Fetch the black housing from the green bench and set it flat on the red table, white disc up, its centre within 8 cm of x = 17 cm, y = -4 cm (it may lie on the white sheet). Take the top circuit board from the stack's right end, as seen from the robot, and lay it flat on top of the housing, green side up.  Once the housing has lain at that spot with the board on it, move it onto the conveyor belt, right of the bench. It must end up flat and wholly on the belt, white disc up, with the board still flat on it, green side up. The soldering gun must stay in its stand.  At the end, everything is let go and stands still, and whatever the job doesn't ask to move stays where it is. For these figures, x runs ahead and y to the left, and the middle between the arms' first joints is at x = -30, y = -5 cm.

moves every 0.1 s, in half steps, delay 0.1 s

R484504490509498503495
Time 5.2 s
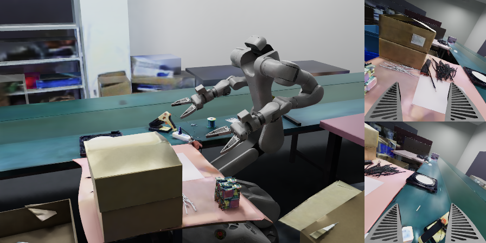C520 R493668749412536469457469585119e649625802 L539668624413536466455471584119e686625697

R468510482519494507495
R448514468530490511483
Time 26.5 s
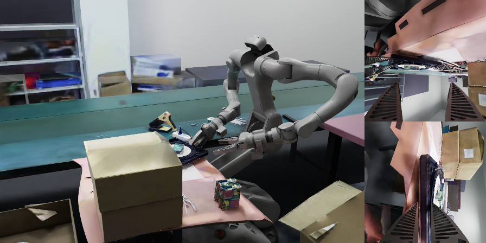C520 R515701692432534435475406476027e597647824 L544678639409532527472502404119e683592619

R501480498490500509490
R501472504486502514475
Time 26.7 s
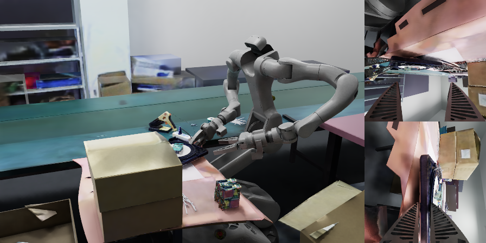C520 R515697691431527433480404482023e598647825 L544678639409532527472502404119e683592619

R500462506483502517476
R498452510483502517478
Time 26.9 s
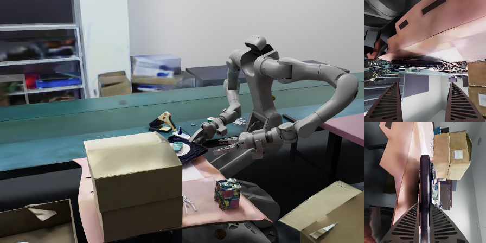C520 R515694692429520432484402487022e599646825 L544678639409532527472502404119e683592619

R493440512482502519479
R482424527484504520479
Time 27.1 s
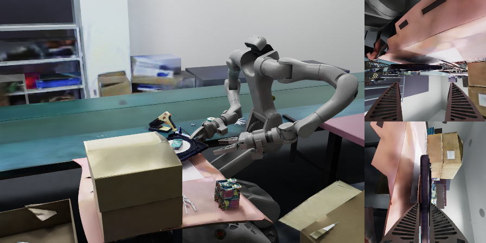C520 R514688693428511432491401493021e599645826 L544678639409532527472502404119e683592619

R474422542488508517479
R462416559491512512490
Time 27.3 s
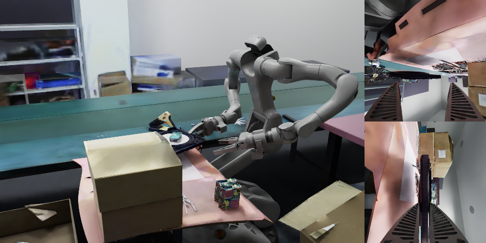C520 R512680696426504433496400498021e599643827 L544678639409532527472502404119e683592619

R453418570495514507490
R451422578498514506490
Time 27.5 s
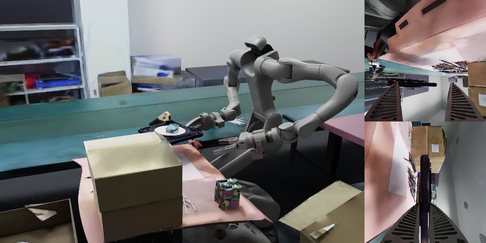C520 R506672703423501437498400500021e597640831 L544678639409532527472502404119e683592619

R452426580499516504490e485444541
R448432585499516502490e481438540
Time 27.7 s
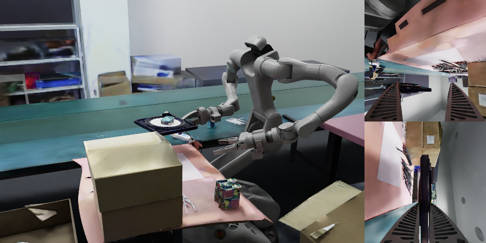C520 R500665711419500441499400501021e595634835 L544678639409532527472502404119e683592619

R448438592500516500490
R450452591502518501490
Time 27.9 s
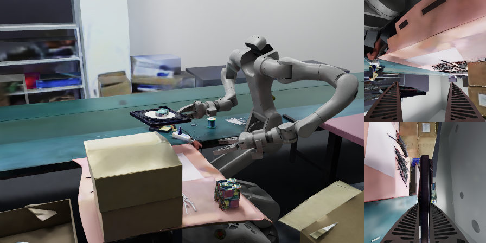C520 R494658721415500447499400502021e592628839 L544678639409532527472502404119e683592619

R454464586502516501490
R445482595502518501490e519452518
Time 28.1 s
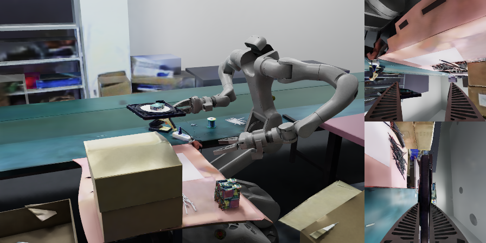C520 R485652733411498454501400502021e589621842 L544678639409532527472502404119e683592619

R447494600503520499490e555470507
R447522611502522494490
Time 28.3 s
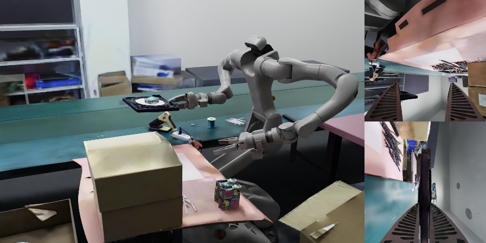C520 R480651740409499459501400502021e592619843 L544678639409532527472502404119e683592619

R445516606501522496490
R439506605501522498490
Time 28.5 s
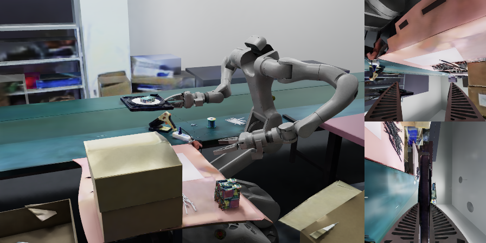C520 R474653751406500466499400501021e597618842 L544678639409532527472502404119e683592619

R433500610502522501490
R431502613502524501490
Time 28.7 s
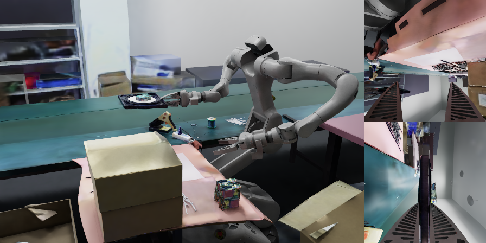C520 R467653761404501473499400501021e599619842 L544678639409532527472502404119e683592619

R431500613502524501490
R429492608501522503490
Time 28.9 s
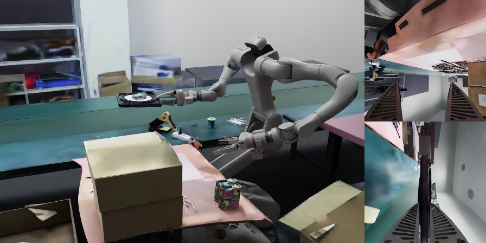C520 R460655773402502481498400501021e601620841 L544678639409532527472502404119e683592619

R431490603501522504490e501532485
R431498603501522504490e493538485
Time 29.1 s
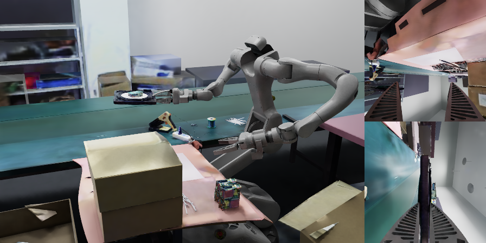C520 R454655783401502489498400501021e601623840 L544678639409532527472502404119e683592619

R428502606501522504490
R432516599501518503490
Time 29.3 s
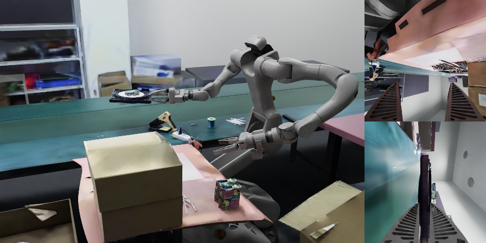C520 R447657794400502497498400501021e599626839 L544678639409532527472502404119e683592619

R436526588501516504490
R440548583501514504490
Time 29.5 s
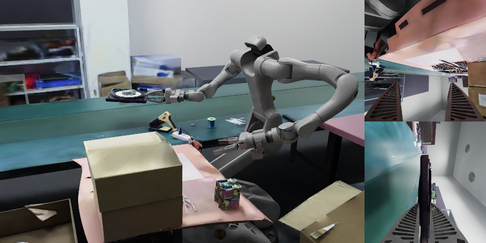C520 R441661803400502502498400501021e596630837 L544678639409532527472502404119e683592619

R440560585501514504490
R442558577501512503490
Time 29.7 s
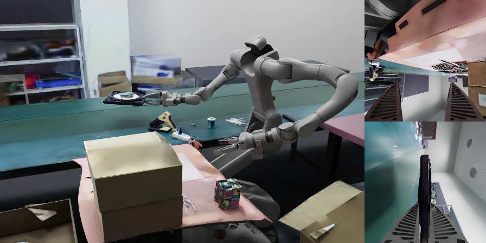C520 R436670811400502507498400501021e593634835 L544678639409532527472502404119e683592619

R447556570501512503490
R456556558501508498490
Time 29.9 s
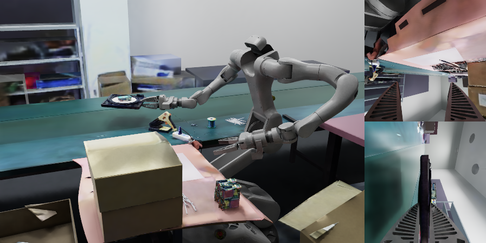C520 R431677818401503511497400501021e589638833 L544678639409532527472502404119e683592619

R460560552500508494490
R471556532500504487490
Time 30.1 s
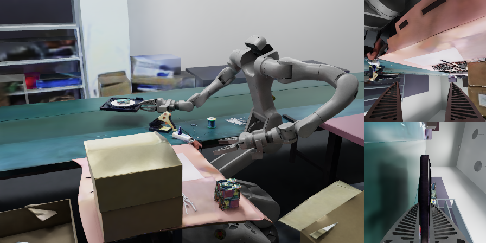C520 R428685823401506513494400502021e586641831 L544678639409532527472502404119e683592619

R480552520498502482490
R488540510499500480490
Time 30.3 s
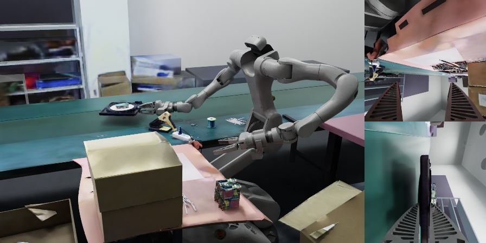C520 R426691825402513514487401503021e584641831 L544678639409532527472502404119e683592619

R494536506499500478490
R496524505499500480490
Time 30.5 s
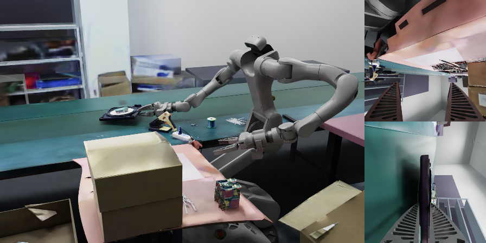C520 R424695826403522513478402504022e582639832 L544678639409532527472502404119e683592619

R501526504497500478490
R507534505499502480514
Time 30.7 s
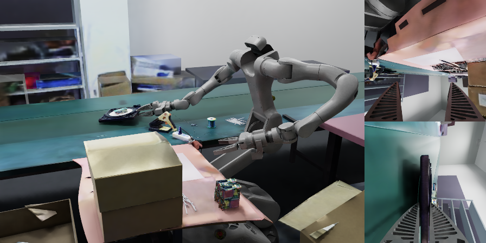C520 R424697826405528513472404505023e580637833 L544678639409532527472502404119e683592619

R509532505500502483506e496492505
R509522505500502489500
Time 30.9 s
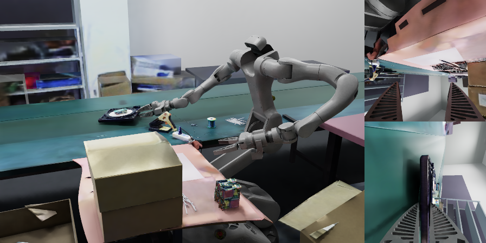C520 R425701826407534513467406506028e580636834 L544678639409532527472502404119e683592619

R501496504
R501498504
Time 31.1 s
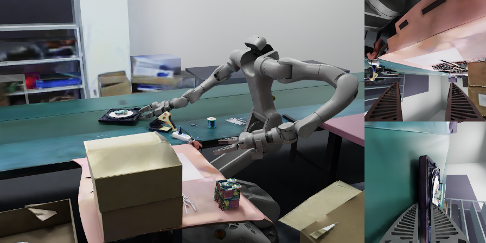C520 R425700825407535513466406506028e580636834 L544678639409532527472502404119e683592619

R500498506
R500498506
R500498506
R501498504
hold
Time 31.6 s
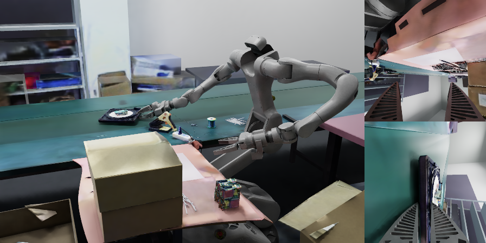C520 R425700826407534514466406506028e580636834 L544678639409532527472502404119e683592619

hold
hold
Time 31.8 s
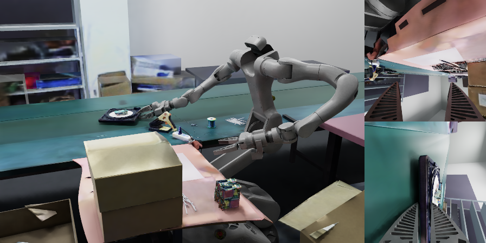C520 R425700826407534514466406506028e580636834 L544678639409532527472502404119e683592619

hold
R502500501500500500512
R504500499500500500512
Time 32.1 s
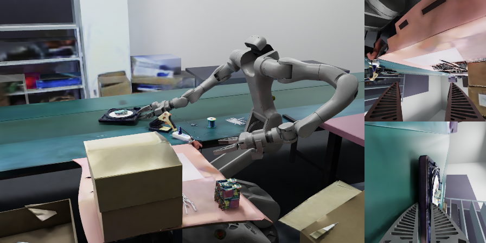C520 R425700826407534514466406506035e580636834 L544678639409532527472502404119e683592619

R511500498500498500507
R516498497
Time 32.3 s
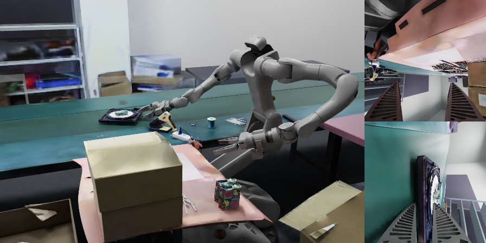C520 R426700826407534514466406506039e581636834 L544678639409532527472502404119e683592619

R526500492
R535498491
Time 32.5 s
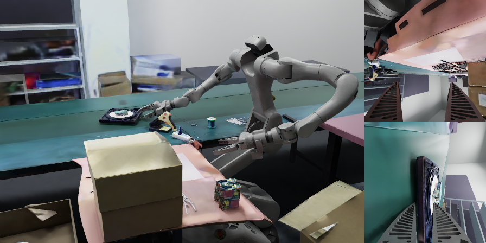C520 R428699826407534513467406505039e583635835 L544678639409532527472502404119e683592619

R547492494
R553484494
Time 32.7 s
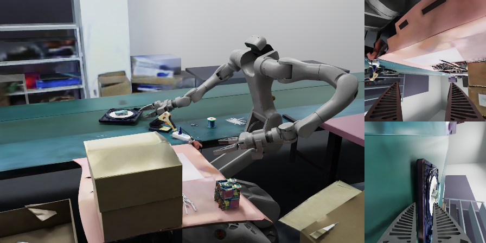C520 R431697825407533513467406506039e586634836 L544678639409532527472502404119e683592619

R560478492
R565474491
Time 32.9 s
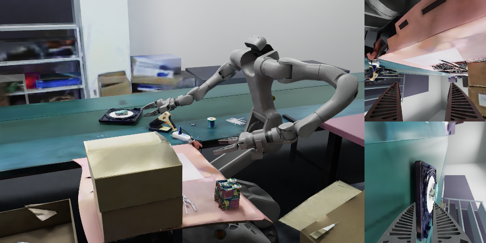C520 R436692824406533513468405505039e590631837 L544678639409532527472502404119e683592619

R558482493
R549492494
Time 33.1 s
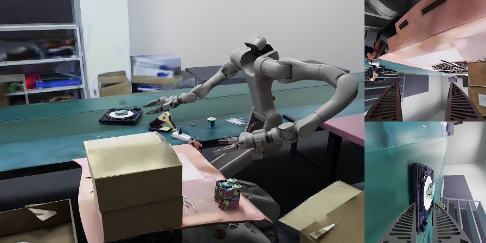C520 R442689823407533513467406505039e595628838 L544678639409532527472502404119e683592619

R529500498
R515506499
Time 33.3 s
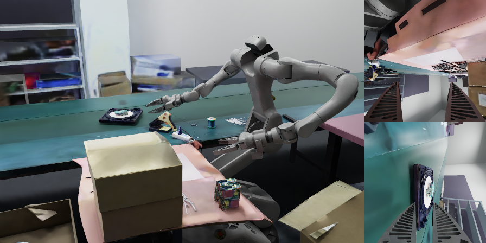C520 R444688823407534513467406505039e597627839 L544678639409532527472502404119e683592619

R504506501
R502504501
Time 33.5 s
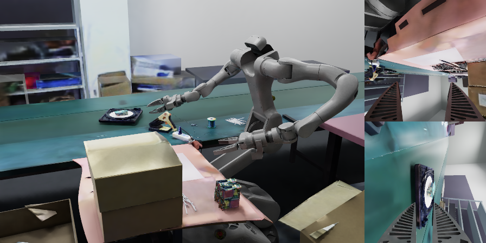C520 R445688823407534513467406505039e597627839 L544678639409532527472502404119e683592619

R502504501
R502504501
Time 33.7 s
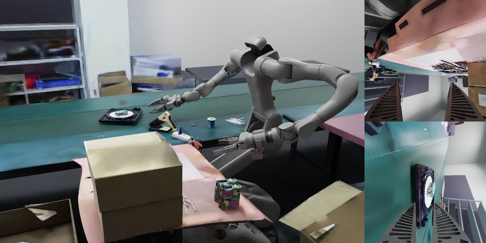C520 R445688823407534513467406505039e597627839 L544678639409532527472502404119e683592619

hold
hold
